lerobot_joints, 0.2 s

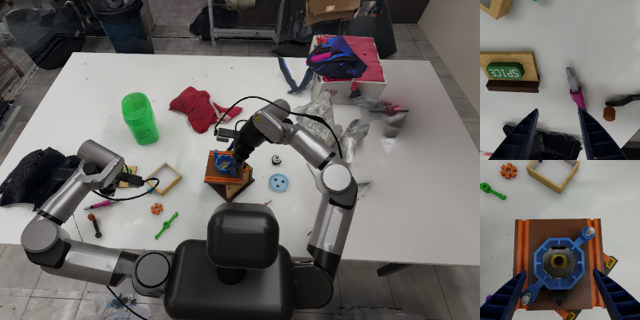R joints -118 -47 79 -66 50 -77 50, 438 38 198, 2 50 -87, 100 -3 1, 80. L joints 82 112 96 -104 -90 -89 -23, 338 495 109, 11 29 -95, -99 -5 -13, 47. Camera -130 -32 1051, 55 3 -83, 5 -100 0
{"right_j1.pos": -118.0, "right_j2.pos": -47.0, "right_j3.pos": 79.3, "right_j4.pos": -65.9, "right_j5.pos": 50.2, "right_j6.pos": -77.3, "right_j7.pos": 50.0, "right_grip.pos": 78, "left_j1.pos": 81.8, "left_j2.pos": 112.1, "left_j3.pos": 96.0, "left_j4.pos": -104.5, "left_j5.pos": -89.8, "left_j6.pos": -89.3, "left_j7.pos": -22.8, "left_grip.pos": 46}

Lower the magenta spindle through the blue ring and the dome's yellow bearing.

{"right_j1.pos": -118.0, "right_j2.pos": -47.0, "right_j3.pos": 79.3, "right_j4.pos": -65.9, "right_j5.pos": 50.2, "right_j6.pos": -77.3, "right_j7.pos": 50.0, "right_grip.pos": 79, "left_j1.pos": 74.9, "left_j2.pos": 113.3, "left_j3.pos": 86.7, "left_j4.pos": -103.1, "left_j5.pos": -90.6, "left_j6.pos": -89.4, "left_j7.pos": -24.9, "left_grip.pos": 47}
